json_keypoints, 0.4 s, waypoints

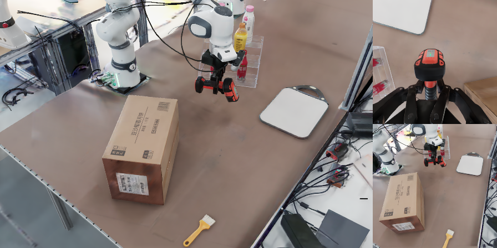R 525 51 180, 1 0 -100, 26 -97 0, 33. Camera 1160 -1024 1127, -44 58 -68, 80 60 0
{"arm": {"points": [524.3, 50.8, 299.9, 518.5, 76.8, 179.9, 532.3, 25.4, 179.9]}}

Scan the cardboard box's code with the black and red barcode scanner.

{"arm": {"points": [530.5, 69.8, 221.0, 528.6, 79.8, 101.0, 533.3, 60.1, 101.0]}}
